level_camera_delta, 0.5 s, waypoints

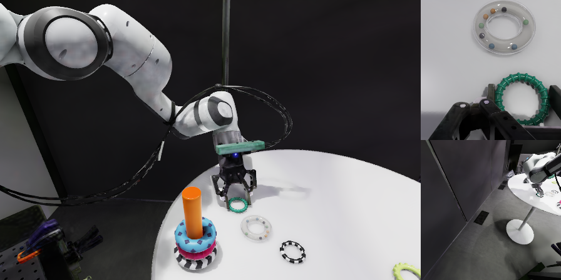R 77 525 541, 14 77 -63, -97 -1 -23, 64. Camera 536, -1 49 87, 100 1 0

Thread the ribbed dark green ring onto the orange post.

R495454495500500500460
